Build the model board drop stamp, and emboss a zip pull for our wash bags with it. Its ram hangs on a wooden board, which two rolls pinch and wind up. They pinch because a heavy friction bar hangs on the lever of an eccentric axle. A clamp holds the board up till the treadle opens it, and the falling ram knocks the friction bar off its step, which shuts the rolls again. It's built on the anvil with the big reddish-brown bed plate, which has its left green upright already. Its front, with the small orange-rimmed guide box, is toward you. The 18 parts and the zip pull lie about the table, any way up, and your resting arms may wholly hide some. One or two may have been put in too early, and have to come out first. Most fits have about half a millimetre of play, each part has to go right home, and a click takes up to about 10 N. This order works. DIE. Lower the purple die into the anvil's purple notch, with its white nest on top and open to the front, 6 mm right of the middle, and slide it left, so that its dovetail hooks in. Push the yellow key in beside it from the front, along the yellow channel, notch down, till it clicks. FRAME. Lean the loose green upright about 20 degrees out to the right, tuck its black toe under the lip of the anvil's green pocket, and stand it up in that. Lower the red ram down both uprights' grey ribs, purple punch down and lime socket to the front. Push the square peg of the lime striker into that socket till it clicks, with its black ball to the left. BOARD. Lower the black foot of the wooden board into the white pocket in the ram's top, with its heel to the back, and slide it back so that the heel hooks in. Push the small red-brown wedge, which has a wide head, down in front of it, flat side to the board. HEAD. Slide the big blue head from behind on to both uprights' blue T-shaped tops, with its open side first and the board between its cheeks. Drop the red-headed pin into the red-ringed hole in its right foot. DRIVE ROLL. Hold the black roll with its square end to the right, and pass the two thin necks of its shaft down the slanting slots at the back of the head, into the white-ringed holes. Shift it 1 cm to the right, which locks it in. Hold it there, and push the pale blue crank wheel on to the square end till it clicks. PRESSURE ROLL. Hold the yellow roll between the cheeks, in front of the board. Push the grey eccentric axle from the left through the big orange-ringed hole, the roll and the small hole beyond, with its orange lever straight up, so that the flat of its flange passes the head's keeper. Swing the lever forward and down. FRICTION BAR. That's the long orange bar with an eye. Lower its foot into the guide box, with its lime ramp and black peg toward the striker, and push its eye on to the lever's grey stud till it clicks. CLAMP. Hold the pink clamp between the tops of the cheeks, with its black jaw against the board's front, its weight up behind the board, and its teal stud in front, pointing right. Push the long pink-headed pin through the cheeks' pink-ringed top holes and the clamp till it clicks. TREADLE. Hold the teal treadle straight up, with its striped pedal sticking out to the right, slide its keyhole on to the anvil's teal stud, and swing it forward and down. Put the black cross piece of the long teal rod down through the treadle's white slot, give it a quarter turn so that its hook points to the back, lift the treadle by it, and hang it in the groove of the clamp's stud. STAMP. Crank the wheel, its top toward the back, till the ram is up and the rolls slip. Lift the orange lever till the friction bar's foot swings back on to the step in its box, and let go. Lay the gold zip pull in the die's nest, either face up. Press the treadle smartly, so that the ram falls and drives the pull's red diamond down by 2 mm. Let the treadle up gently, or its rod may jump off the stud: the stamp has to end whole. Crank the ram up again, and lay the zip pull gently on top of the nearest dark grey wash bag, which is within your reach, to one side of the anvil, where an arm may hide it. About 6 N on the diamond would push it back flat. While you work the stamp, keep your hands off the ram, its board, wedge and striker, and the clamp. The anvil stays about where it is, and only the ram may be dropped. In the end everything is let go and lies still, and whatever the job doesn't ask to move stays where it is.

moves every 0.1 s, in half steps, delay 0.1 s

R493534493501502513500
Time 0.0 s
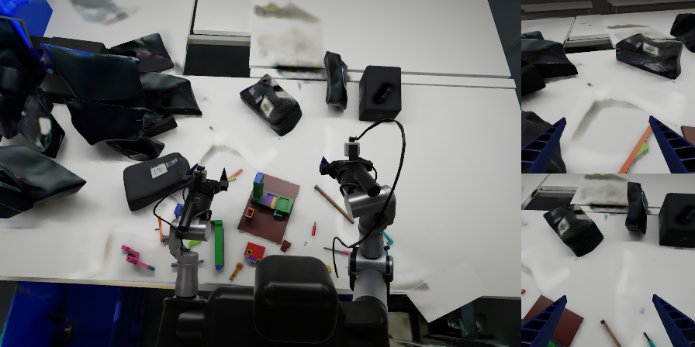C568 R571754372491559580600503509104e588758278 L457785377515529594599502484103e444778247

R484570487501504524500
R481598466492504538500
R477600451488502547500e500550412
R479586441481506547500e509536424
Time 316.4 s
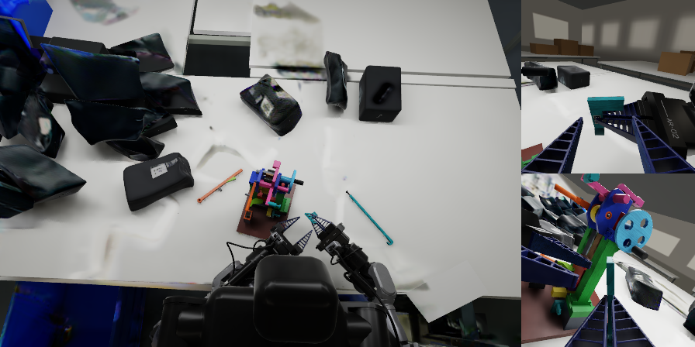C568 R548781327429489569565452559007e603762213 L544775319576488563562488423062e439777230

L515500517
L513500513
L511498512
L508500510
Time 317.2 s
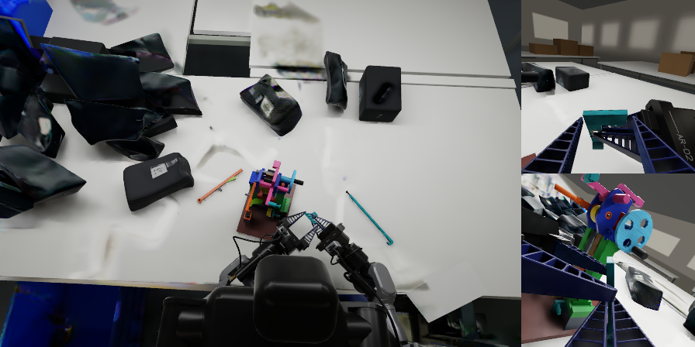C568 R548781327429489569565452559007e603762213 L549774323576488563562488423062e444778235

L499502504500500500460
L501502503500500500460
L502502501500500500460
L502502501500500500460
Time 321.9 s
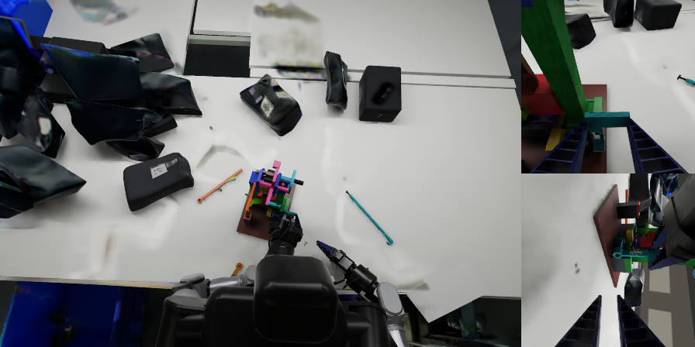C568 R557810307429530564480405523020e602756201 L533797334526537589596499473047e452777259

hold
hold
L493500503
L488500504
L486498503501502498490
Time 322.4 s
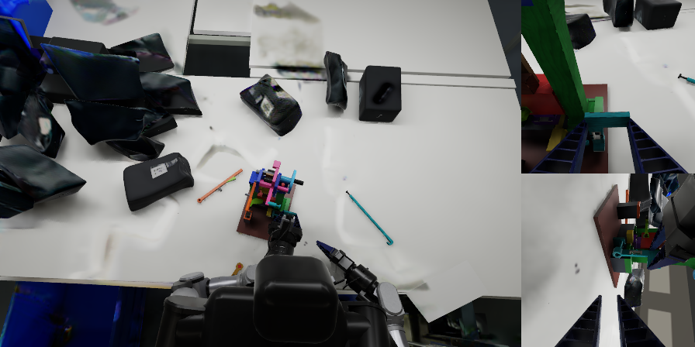C568 R557810307429530563480405523020e602756201 L532797335526537589596499473047e451776260

L489498502e481492519
L492500502e486492522
L496496502
L494498501
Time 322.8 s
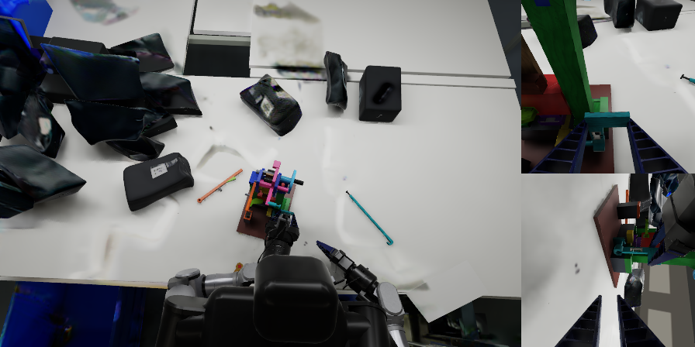C568 R557810307429530563480405523020e602756201 L530797335527537589596499472047e448775263

L493500503
L493500503
L492500502
L491500503e490492515
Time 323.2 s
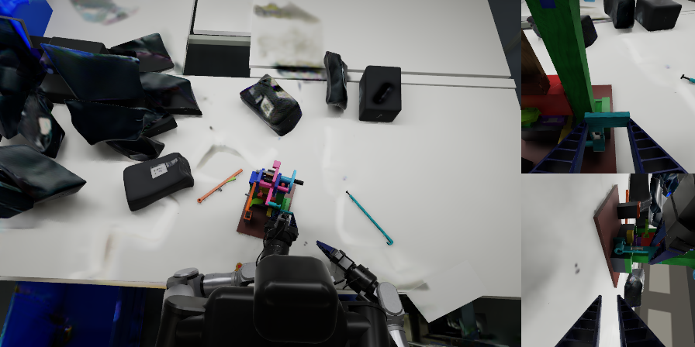C568 R557810307429530563480405523020e602756201 L529797335527537589596499471047e447775263

L493500503e495494516
hold
hold
hold
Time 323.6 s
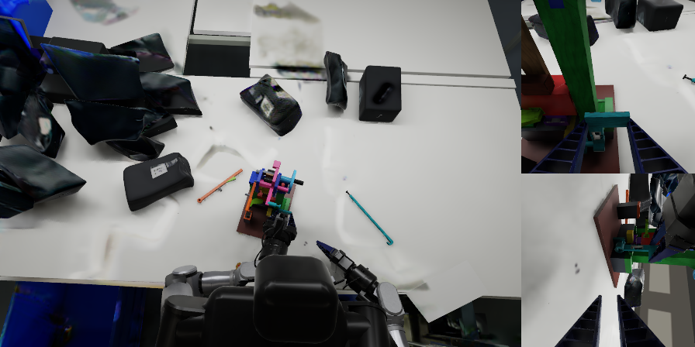C568 R557810307429530563480405523020e602756201 L528797336527537589596499472047e445774265

hold
L497500501
L494500501
L493500503
L492502502
L492502502
L492500502
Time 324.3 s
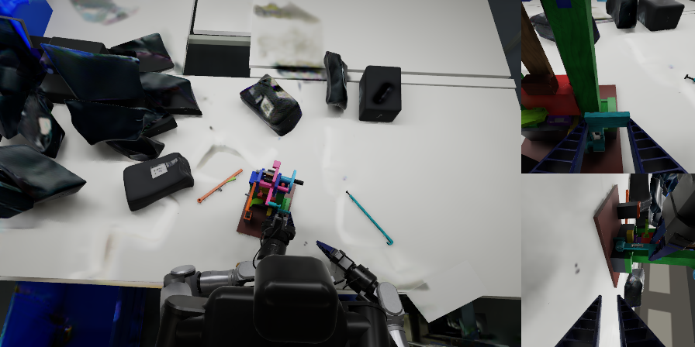C568 R557810307429530563480405523020e602756201 L526797336527537589596499472047e444774265

L492500502e492494512
L491500503e491494513
L493500503
L493502503
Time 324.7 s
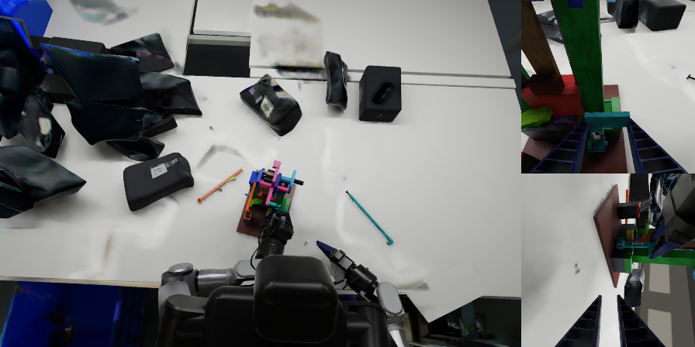C568 R557810307429530563480405523020e602756201 L524797337527537589596499472047e442773267

L496500499
hold
hold
hold
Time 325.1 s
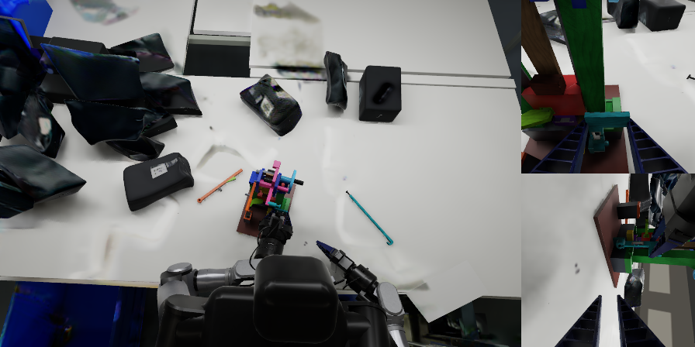C568 R557810307429530563480405523020e602756201 L524797337527537589596498471047e441773267

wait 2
L495504485485500505514
L492506471472500510500
L491510463465498510496
L499502461467500507488
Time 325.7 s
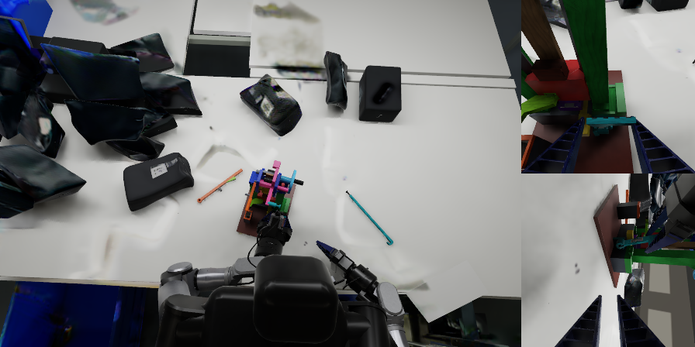C568 R557810307429530563480405523020e602756201 L522800332524551583596501472056e443773267

L496510462467500507492
L495516463468500505500
L495522468467500507500
L495526471466500509500
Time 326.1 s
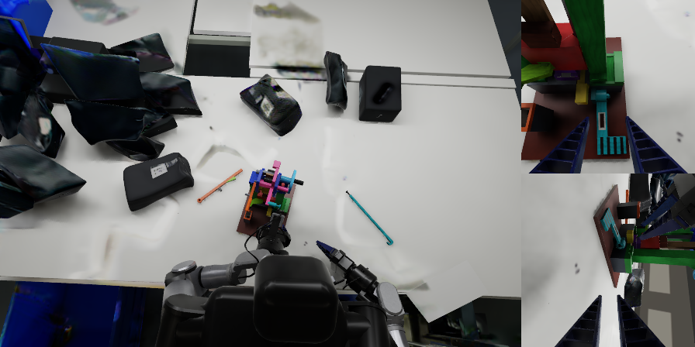C568 R557810307429530563480405523020e602756201 L520804324520571567596500472046e447773268

L496532476471500508500
L497538479475500505500
L498538484482500505500e498492518
L499534490489500502500e491490521
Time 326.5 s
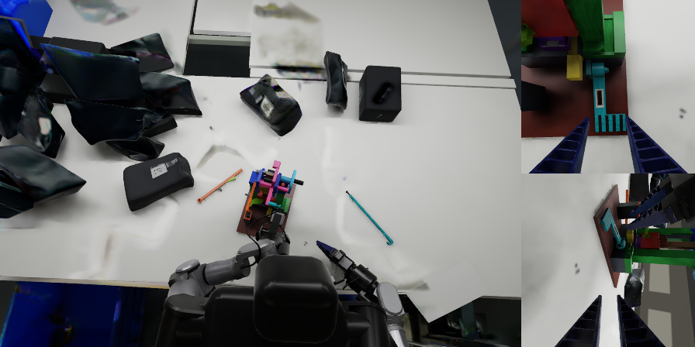C568 R557810307429530563480405523020e602756201 L519811318516584551596499472046e451773269

L501526496493500503500
L502514497
L506512499
L506514499e490490520
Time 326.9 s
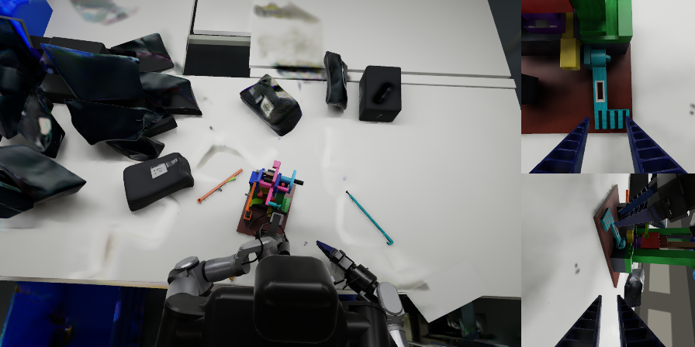C568 R557810307429530563480405523020e602756201 L518816317514587547596500473046e450772272

L503516499498502499500e487486523
L502512504
L504514501497500501500
L506516499
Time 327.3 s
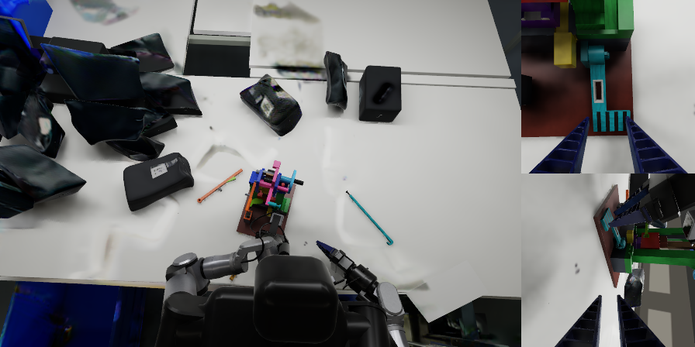C568 R557810307429530563480405523020e602756201 L518819317514587547596500473046e448770274

L506510499e496490517
L503508499e494490517
L503508499
L503508499
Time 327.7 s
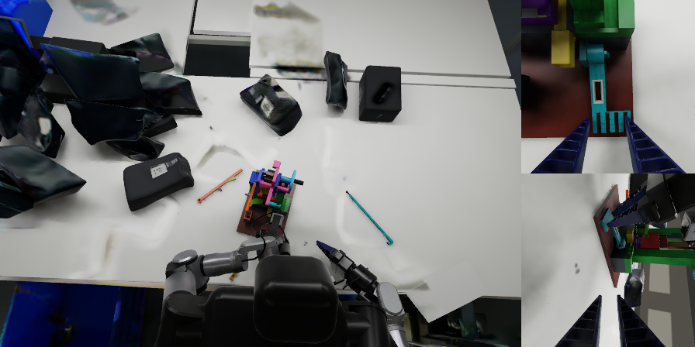C568 R557810307429530563480405523020e602756201 L518819317514588546596499473044e448769276

L503508499
L503508499
L503508499
L503508499
L503508499
L503508499498502499512
L503508499498502499512
L500500500500500500509
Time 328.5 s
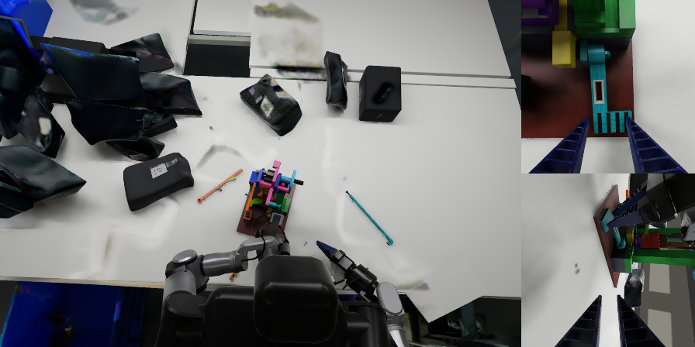C568 R557810307429530563480405523020e602756201 L518819318513588546596500473049e448769276

L500500500
L500500500
L501498498
hold
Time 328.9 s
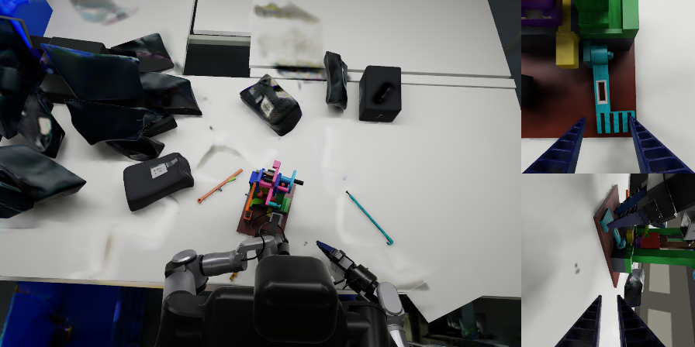C568 R557810307429530563480405523020e602756201 L517819318513588546596500473056e447769276

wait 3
L503484499
L501470498
L501466498
L503472492e499484523
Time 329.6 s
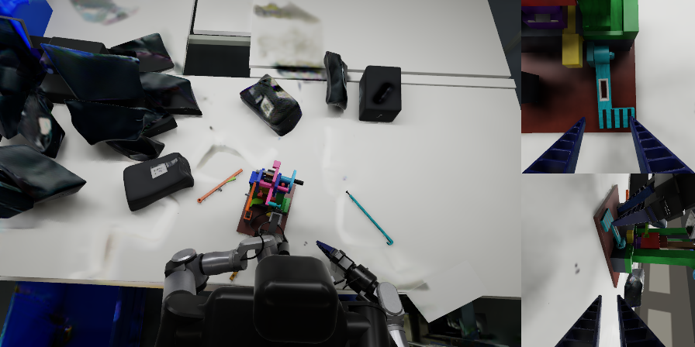C568 R557810307429530563480405523020e603756201 L516816317513588546596500473056e447768277

R512500515503490488500 L504484493e497482527
R525500528505478477500 L502492501
R538502544506470468500
R545508548506468461500
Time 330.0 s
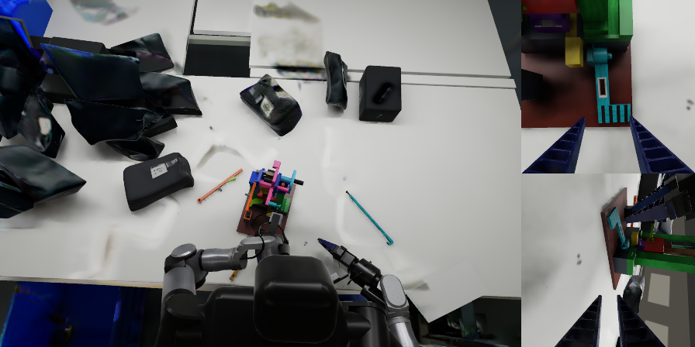C568 R560810310426537556467407518020e609754208 L517813316513588546596500473056e447766281

R545506548506466458500 Le496484521
R545504544505466460500 Le494480524
R549504542503468459512 L502498504
R553506539501468458512
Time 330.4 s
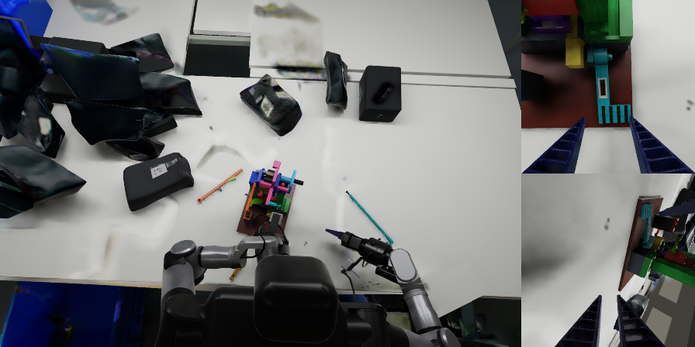C568 R569812319428557540439421503023e621748225 L517813316513588546596500473056e446764283

R556506534501468458507
R559504531500470457500 Le495480523
R560506525498470456500 Le494476527
R563504524500470457500 L498500503
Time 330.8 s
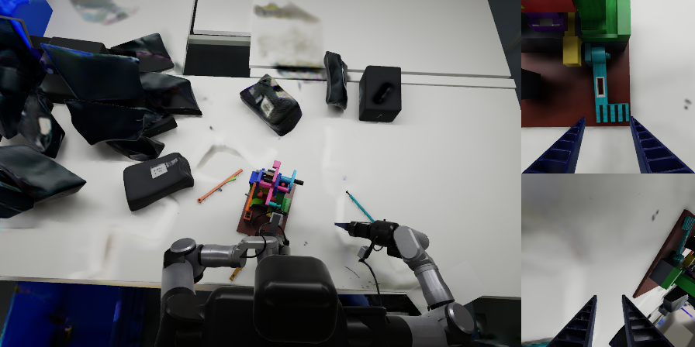C568 R581813325442578525418444486032e627739241 L517813316514588546596499473056e446763285

R565502521498470456500
R566500519498472456500
R566496519497472457500 Le496478521
R569494514495472456500 Le495476526
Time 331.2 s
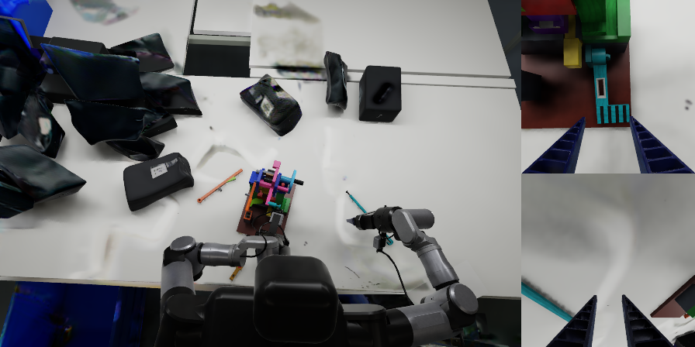C568 R595814329466593514410472467032e628731252 L517813316514588546596499473056e446761286

R571490515495472456500 L498498503
R571488515495470456500
R563494513495474461500
R556500510495480468500 Le497478522
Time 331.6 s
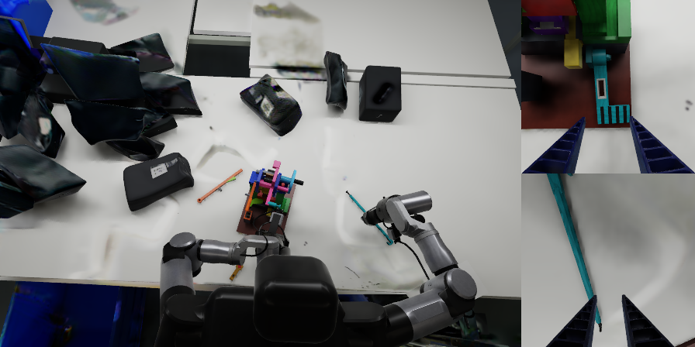C568 R609812332495600506414499449032e627727261 L517813316513588546596500473056e445759289

R537508502495486478500 Le498474525
R524510499496490483500 L501498503
R511508498497494491500
Re500490507
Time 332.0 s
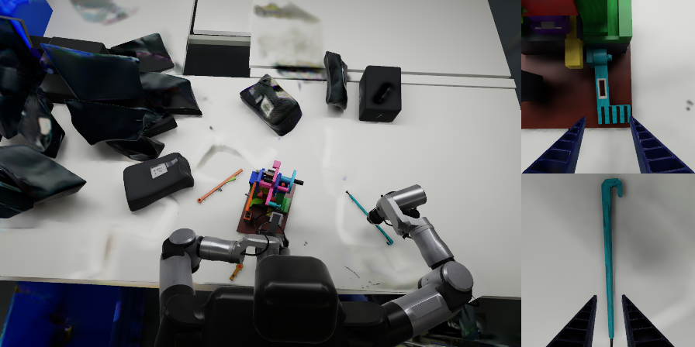C568 R617814332510599504420511441032e626726265 L517813316513588546596500473056e445756291

Re501488506
hold
hold
hold
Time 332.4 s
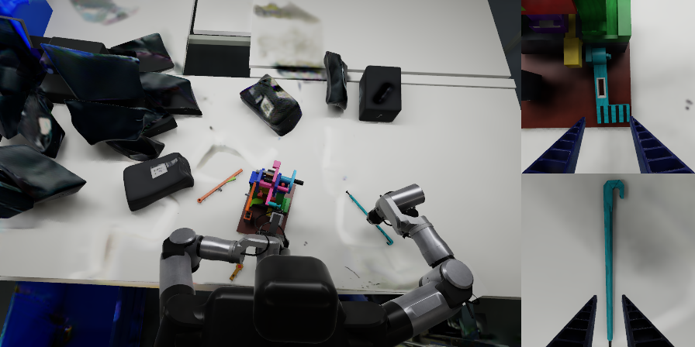C568 R617814332511599503421511440032e625725266 L517813316514588546596499473056e445756291

hold
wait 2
R502508501502500511500
R505516503504498519500
R513524499502500511500
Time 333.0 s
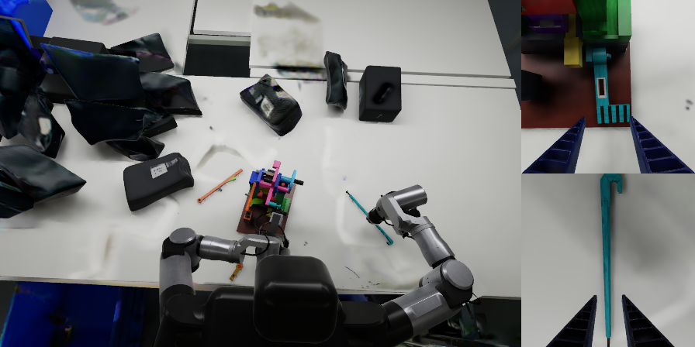C568 R616815333506600504421507439032e625725265 L517813316513588546596500473056e445756291

R507526500
R500526500
R503522499
R502520497
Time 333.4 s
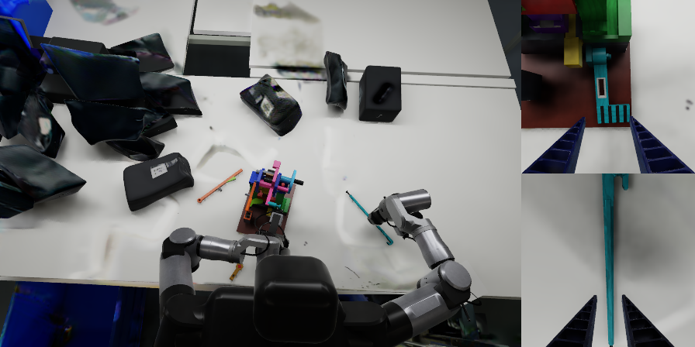C568 R617819333502600505420505440032e625727265 L517813316513588546596500473056e445756291

R501516498
R502516497
R502516497
R502516497
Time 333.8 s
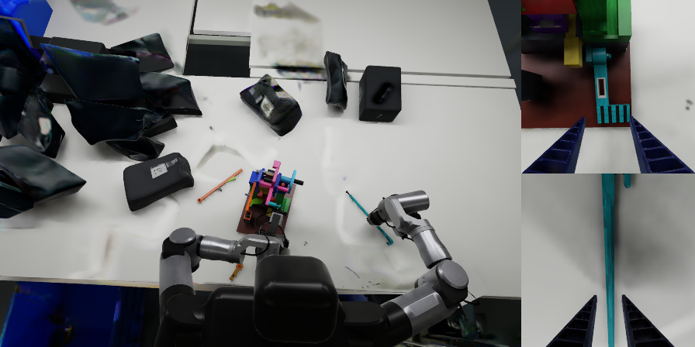C568 R618822334502600505420505440032e624729265 L517813316513588546596499473056e445756291

R501510498498500499468
R501504498498500499468
R501502498500500500482e502492501
R501500498500500500492
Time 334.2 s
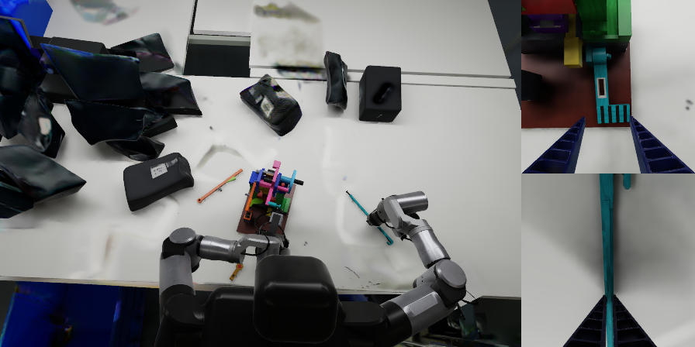C568 R618824333503600505420505440009e624730265 L517813316513588546596499473056e445756291

R501500498501500498492
R500500500500498500492
hold
hold
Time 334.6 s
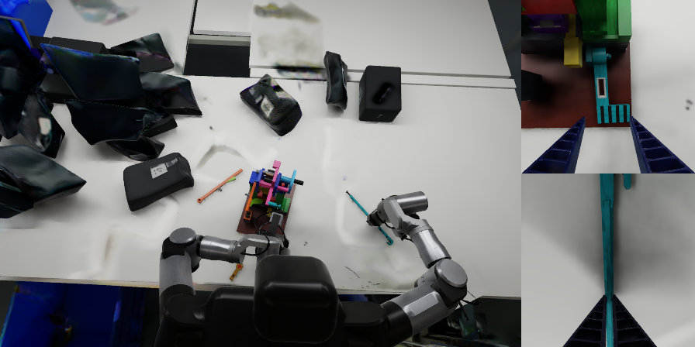C568 R618824333503600505420505440009e624729266 L517813316513588546596499473056e445756291

hold
hold
R500488500
R500474500
R492464502501508503492 L520486494494504494500
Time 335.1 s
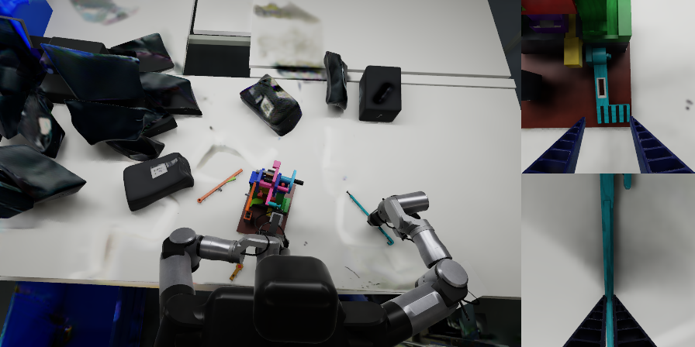C568 R618822333503600505420505440009e624728265 L517813316513588546596499473056e445755292

R480462506500516507492 L543472490490508489500e510478521
R471464508501522510492 L565452485488512482500e520470528
R468466508501526513492 L576442478486514481500
R470468506500526514492 L576436478486512481500
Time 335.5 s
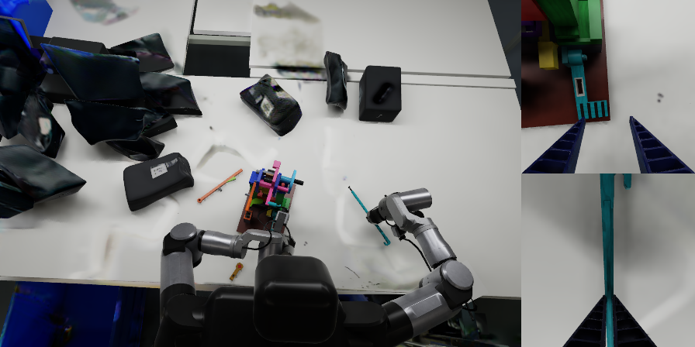C568 R614815333498600504413500451009e626725265 L526808313523590537594489467056e447752295

R471470505500526512492 L571434482485510483500
R470470506498526513492 L561426487486506481500
R465468506497526515492 L557416489485502479500e519460526
R464462508497532515492e504474501 L545398489482496476500e508454529
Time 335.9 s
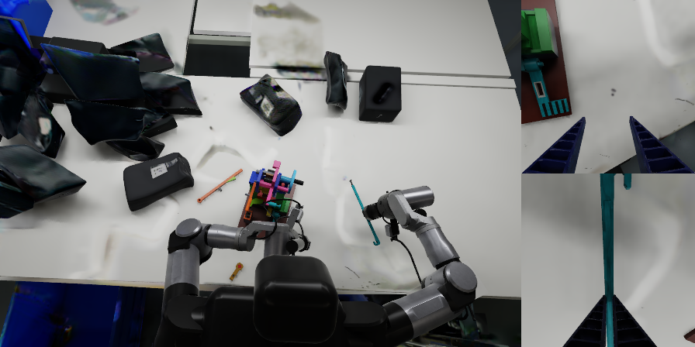C568 R607809334488599505405490469009e627723264 L540794308537590525589473463056e453748298

R457454510498536518492e507468500 L535382497481492474500
R455450511495540518492 L519380503478484471482
R450448511493542522492 L505384508476476470482
R449442512495542523492 L490402520477468473490e463476509
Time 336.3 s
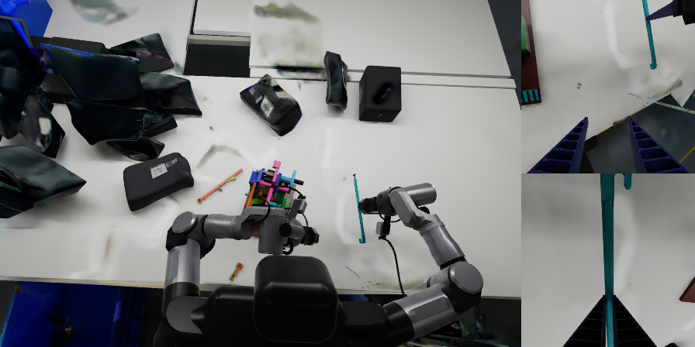C568 R598800336477597506403477499009e627718264 L546772306552584514585452477044e453742302

R451440513495542523492 L480420530477466473500e452478507
R451442513493540522492 L480428535479466477500
R452442514492540523492 L482428531478466479500
R452438514492540523492 L481438533474464481500
